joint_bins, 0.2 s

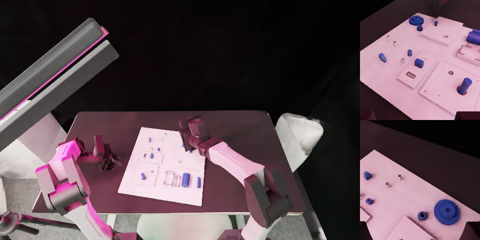R joints 27 98 68 -10 1 1, 411 -46 118, 69 33 -64, 42 -91 -1, 37. L joints 28 111 76 -65 61 101, 347 286 76, 33 -82 -48, -93 -37 0, 28. Camera -89 2 882, 65 -1 -76, -3 -100 -1

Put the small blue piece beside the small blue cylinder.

125 137 131 124 125 126 128 128 128 128 128 128 128 98
